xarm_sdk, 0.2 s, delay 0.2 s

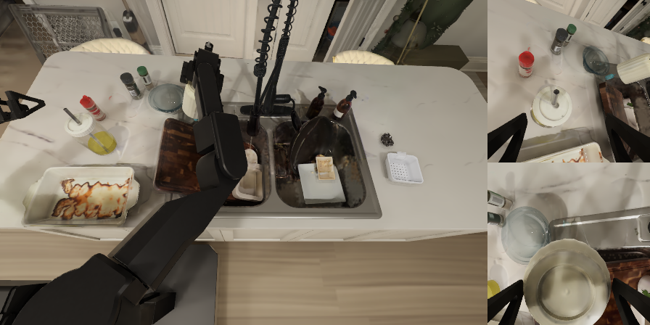R 778 -273 222, 38 26 -89, -4 -95 -30, 92. L 595 180 301, 70 -35 -62, -11 -91 40, 82. Base. Camera 191 -409 792, 44 -3 -90, 0 -100 4
right.set_servo_cartesian([777.6, -273.2, 221.6, -161.4, -20.8, -9.2])
right.set_gripper_position(782)
left.set_servo_cartesian([594.8, 179.7, 301.2, 147.5, -42.5, 16.5])
left.set_gripper_position(699)
base.move(0.0, 0.0, 0.0)

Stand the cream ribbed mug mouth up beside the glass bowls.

right.set_servo_cartesian([755.9, -229.3, 228.0, -144.1, -17.6, -15.4])
right.set_gripper_position(434)
left.set_servo_cartesian([611.2, 149.6, 313.4, 136.1, -35.2, 19.9])
left.set_gripper_position(629)
base.move(-0.3, -0.1, 0.0)
